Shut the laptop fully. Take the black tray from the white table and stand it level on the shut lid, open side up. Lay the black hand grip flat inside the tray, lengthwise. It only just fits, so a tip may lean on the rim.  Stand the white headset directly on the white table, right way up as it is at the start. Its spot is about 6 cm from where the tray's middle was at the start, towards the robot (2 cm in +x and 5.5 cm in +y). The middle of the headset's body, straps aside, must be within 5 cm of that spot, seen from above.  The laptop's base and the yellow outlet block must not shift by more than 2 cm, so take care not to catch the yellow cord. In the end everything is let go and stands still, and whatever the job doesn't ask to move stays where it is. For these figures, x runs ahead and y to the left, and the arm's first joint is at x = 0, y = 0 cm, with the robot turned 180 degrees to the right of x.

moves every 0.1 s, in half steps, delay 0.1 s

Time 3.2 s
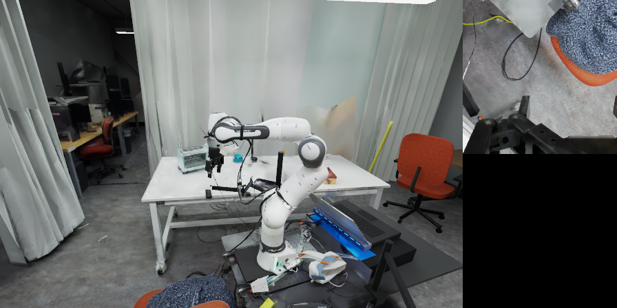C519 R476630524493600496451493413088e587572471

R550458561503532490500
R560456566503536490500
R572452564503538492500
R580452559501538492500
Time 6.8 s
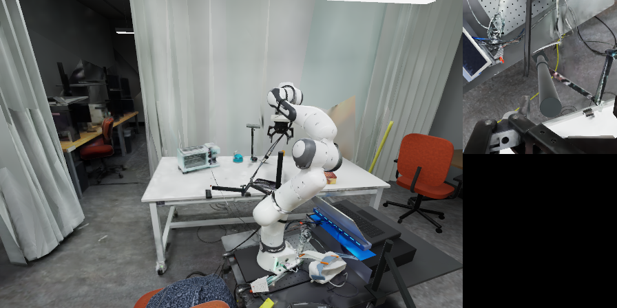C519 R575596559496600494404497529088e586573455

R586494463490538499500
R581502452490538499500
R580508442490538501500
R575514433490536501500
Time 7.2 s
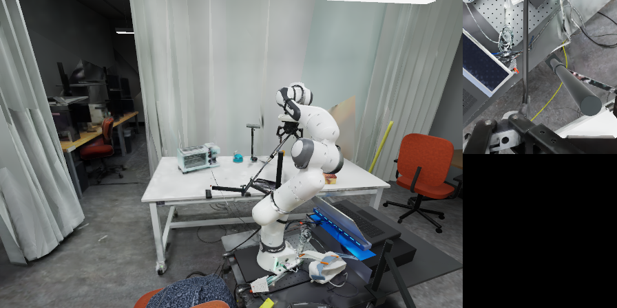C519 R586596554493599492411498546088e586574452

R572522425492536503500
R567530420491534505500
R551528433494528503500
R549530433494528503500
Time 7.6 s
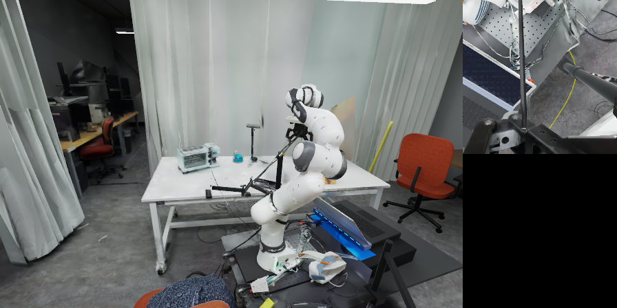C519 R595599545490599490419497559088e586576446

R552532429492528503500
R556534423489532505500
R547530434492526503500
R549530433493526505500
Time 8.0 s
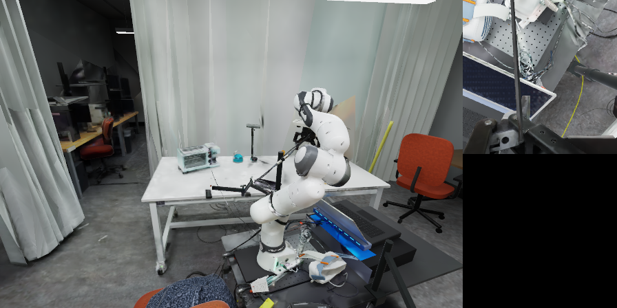C519 R603603536485598489428497569088e586579440

R551530431492528503500
R556532423491532505500
R547528434492526503500
R547528432491526505500
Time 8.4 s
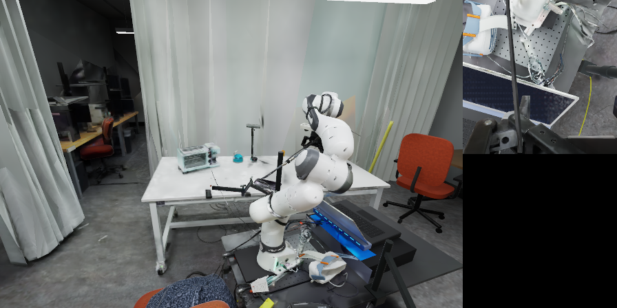C519 R612607526480597489440496580088e585581433

R549530431491528505500
R554532425491530505500
R545528434491526505500
R538526440492524503500
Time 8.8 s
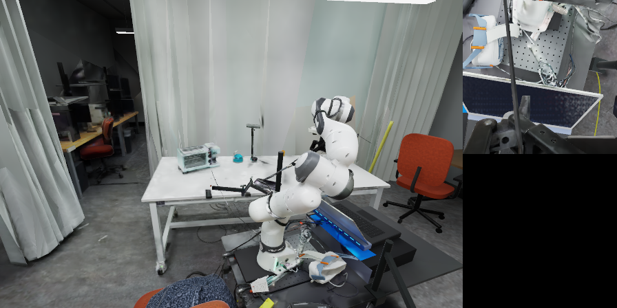C519 R619611517476597490451497587088e584584429

R534522447492520503500
R529520453492518503500
R526516458492516503500
R522514464494514501500
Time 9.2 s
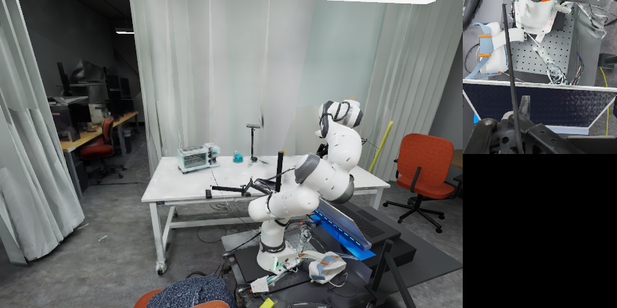C519 R624614511473596491459497591088e583585426

R519510468494512501500
R515508471494510501500
R515508471494510501500
R515508473494508501500
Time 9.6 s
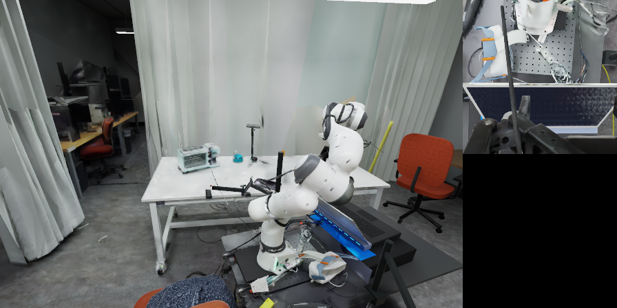C519 R626615509472596491463498593088e582585425

R515508473494508501500
R513506475494508501500
R508502479496506500500
R506500483496504500500
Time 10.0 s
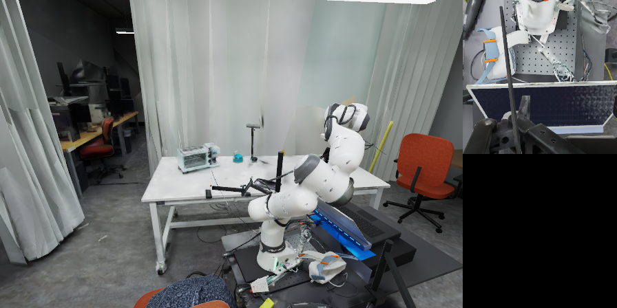C519 R628616507471595491466498594088e582586425

R504500484
R503500486
R503500488
R501498490
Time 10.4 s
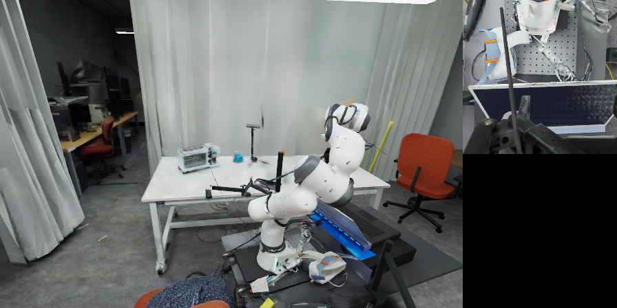C519 R628616506471595491467499594088e582586424

R501498492
R500498496
hold
hold
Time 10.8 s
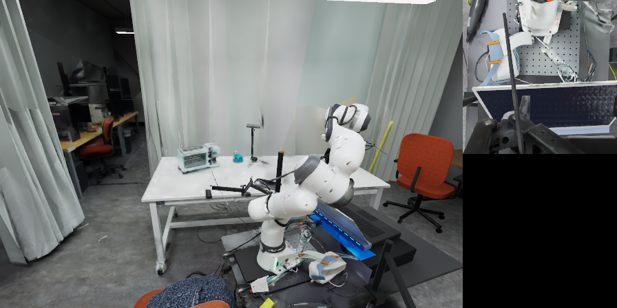C519 R628617505471595490467500594088e582586424

hold
hold
R490526497503498492482
R480554496505498486482
R468580495508496481485
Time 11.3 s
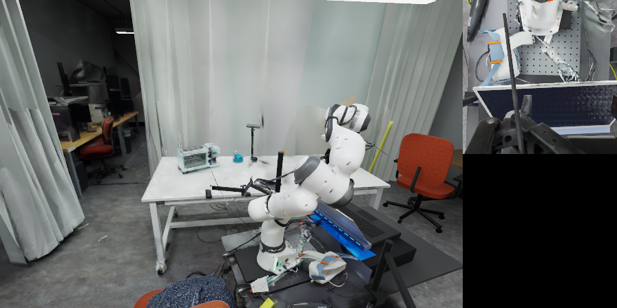C519 R628618504473596489467501594075e581587422

R468578499510498481495
R464588500512498479481
R462594502514496477481
R459602504517496474481
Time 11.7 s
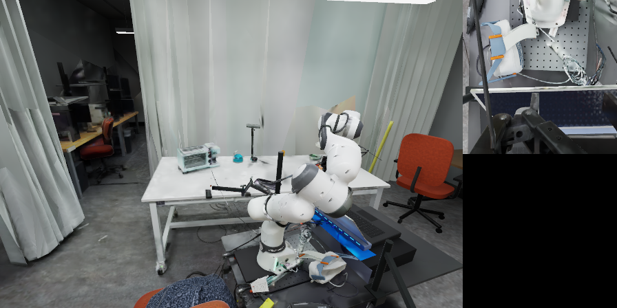C519 R624628502481598490466503594061e576593414

R463588506516496478490
R463590506516496480483
R465594508516496480484
R465602508516496478488
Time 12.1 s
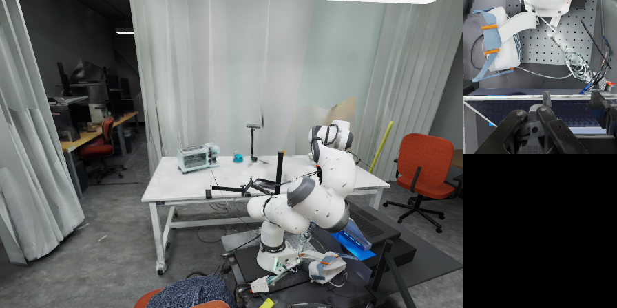C519 R620640501491599494465503593038e571601406

R469586511514496481500
R474588513512496485500
R484592516511496489500
R492602519511498493500
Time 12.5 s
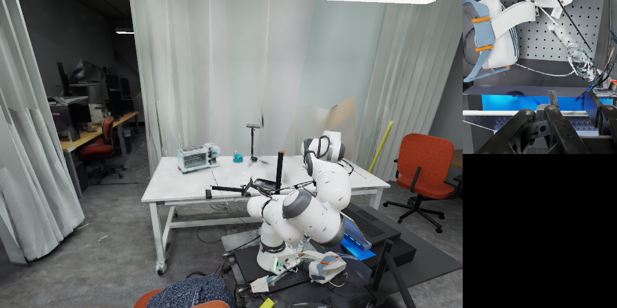C519 R618650500498600496464503593035e567608401

R494582519508498497500
R513560526508498499500
R535538534508498499500
R558512542508498499500
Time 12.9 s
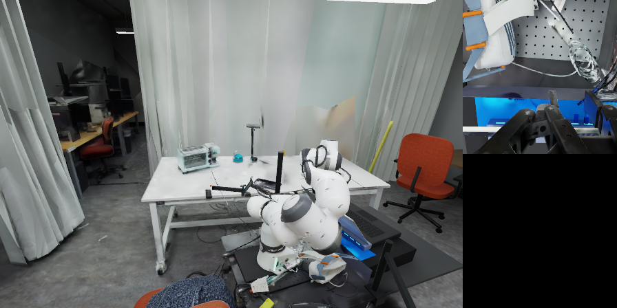C519 R620661501500600498464502593035e566612399

R572494548
R566484545
R573474548
R591468552
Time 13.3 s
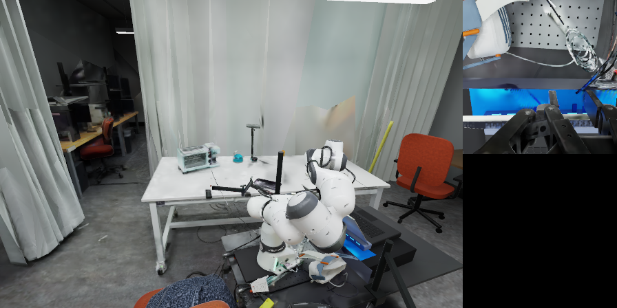C519 R626660505499600499464500593035e571610401

R601462553
R613462556
R619464558
R623466559
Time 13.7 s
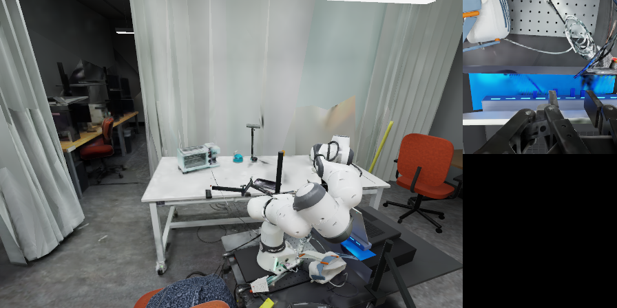C519 R635656509498600500464500593035e578605406

R598476548
R600482548
R603486551501496494500
R613486554503496494500
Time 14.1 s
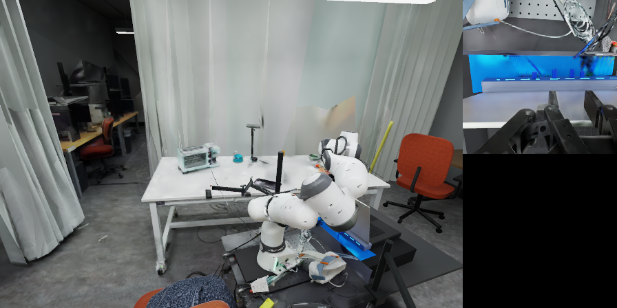C519 R647652514498600499464500593035e585599414

R596490546501496494500
R600494546501496494500
R606498549501496494500
R615500552501496494500
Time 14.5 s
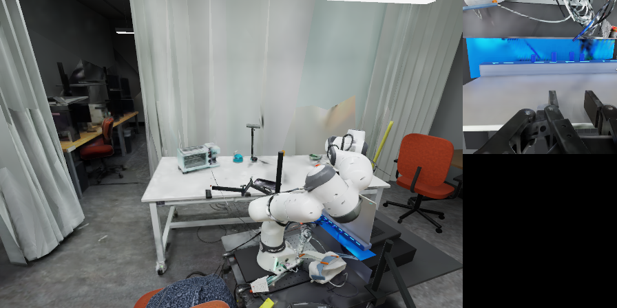C519 R658651518497600500465499594035e591595421

R596500544501496494500
R598504544501494492500
R602506545501494492500
R613510550501494492500
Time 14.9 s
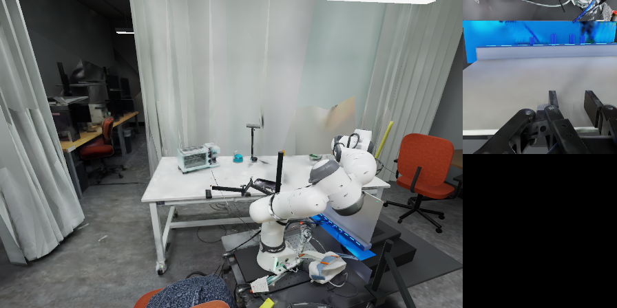C519 R667652522496600499465499594035e597594428

R596508542501496492500
R598512542501496492500
R600518542501494492500
R610522547503494492500
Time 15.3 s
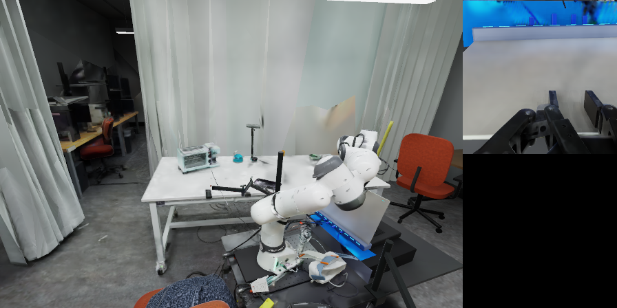C519 R679655527496600499465500594035e604594437

R590516539503494492500
R590522539503494492500
R592528540503494490500
R600538542503494490500
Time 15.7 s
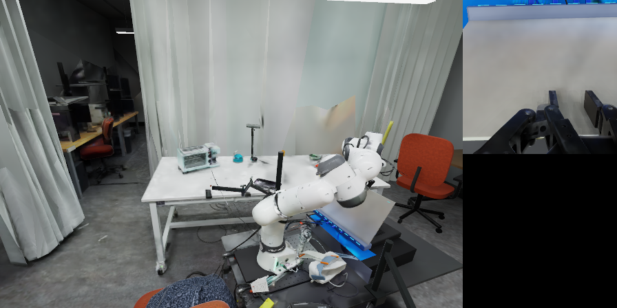C519 R688658530496600499465500594035e609595443

R583532537503494492500
R578540538505494494500
R580550538505494494500
R588562543507494495500
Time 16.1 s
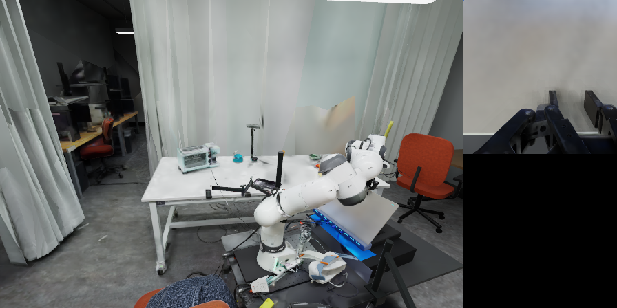C519 R697663534498600497465502594035e614598450

R571552537506494497500
R566562539506494499500
R566568539506494499500
R572578542506494497500
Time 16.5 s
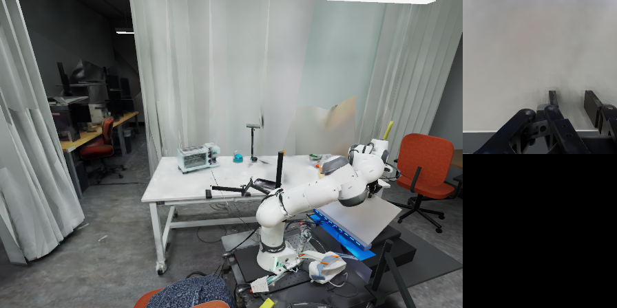C519 R705671536499600497466503594035e619603456

R559564536506494497500
R555572534506492497500
R553578534508492497500
R553584534506492497500
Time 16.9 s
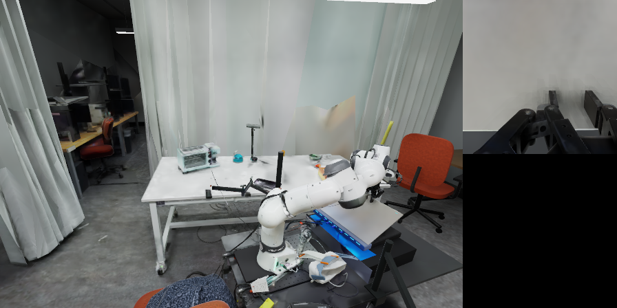C519 R712681539499600497466502594035e623609461

R545572531506494497500
R539570528506494497500
R534562526506494497500
R530556525506492497500
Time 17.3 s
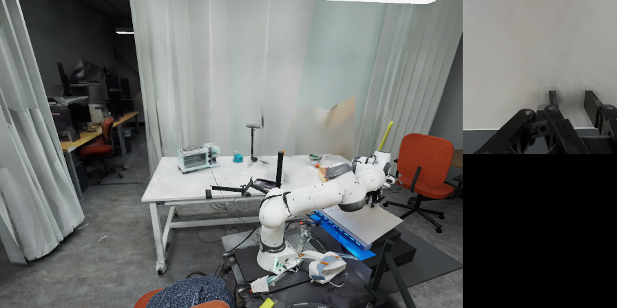C519 R715691541499600498466502594035e626614463

R528550523504492496500
R526544523504492496500
R524538523504492496500
R522534520504492496500
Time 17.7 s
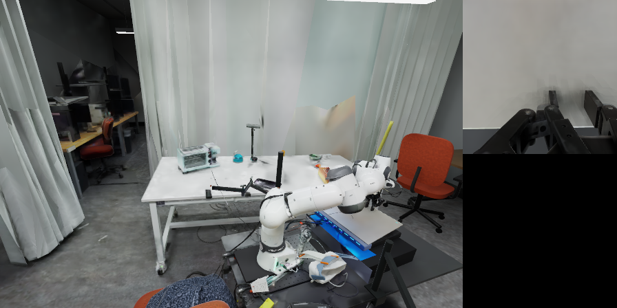C519 R717696541499600498466502594035e627617465

R522532520504494496500
R520532520504494496500
R520532520504494496500
R520528520504492496500
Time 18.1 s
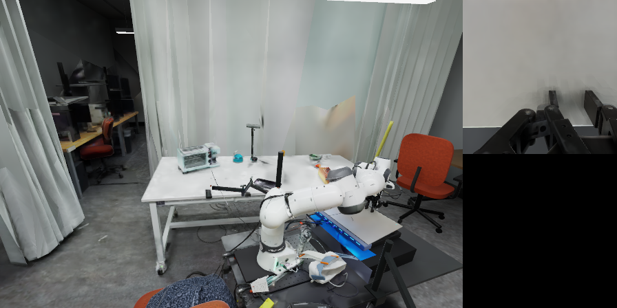C519 R718699541498600498466502594035e628619465

R518522520504492496500
R518516518504492496500
R516514518504494496500
R516512518504494496500
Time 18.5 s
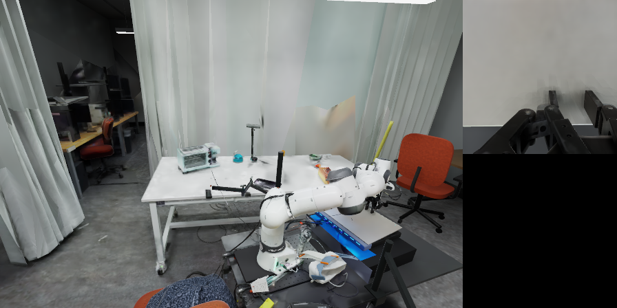C519 R718700542498600498466501594035e628620466

R516512518504494496500
R512512515504494496500
R507508511
R503504506
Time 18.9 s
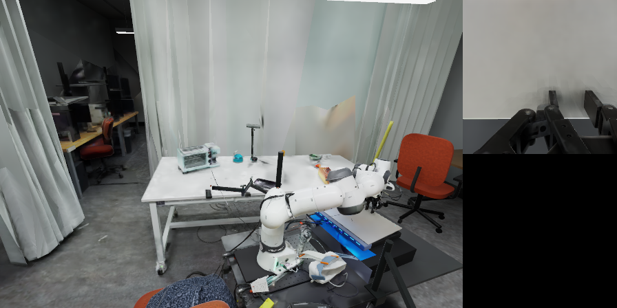C519 R720702544500600500463500593035e628621467

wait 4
R500504498
R500510498
R500516498
R500520498
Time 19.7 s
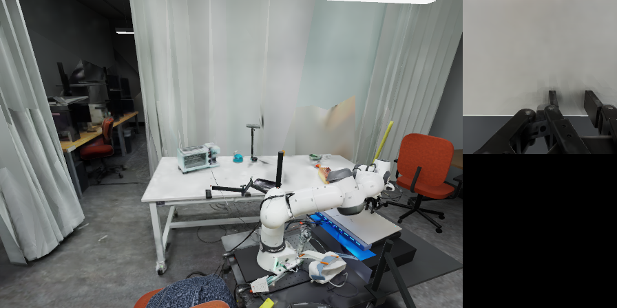C519 R720703544500600500463500593035e629621467

R498522498
R498524500
R498524498
R498522498
